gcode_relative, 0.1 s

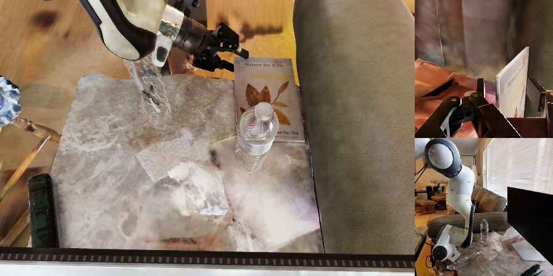R 298 249 11, 11 86 -49, 6 49 87, 55. Camera 806 152 575, -46 2 -89, 4 100 0

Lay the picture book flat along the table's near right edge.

G91 G1 X0.0 Y0.0 Z0.0 A0.0 B0.0 C0.0 S54.6
